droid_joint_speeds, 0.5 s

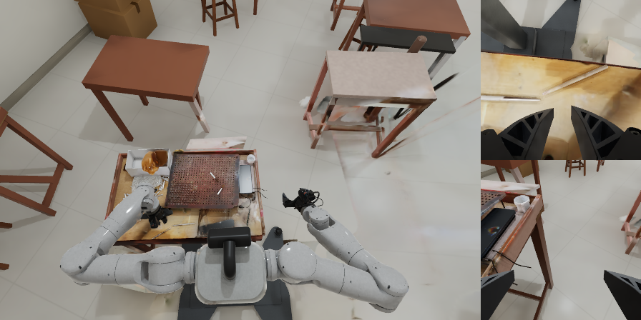R joints -7 21 -30 -132 73 8 -11, 356 -309 145, 78 22 -59, 26 -97 -2, 89. L joints 67 -5 -46 -115 20 -54 -74, 248 351 77, -18 -3 -98, -12 99 -1, 28. Camera -82 -21 1334, 47 -2 -88, -4 -100 1

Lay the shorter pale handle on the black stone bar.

[0.00, 0.00, 0.00, 0.00, 0.00, 0.00, 0.00, 0.01, 0.40, 0.35, -0.09, -0.27, 1.48, -0.15, 1.36, 0.69]
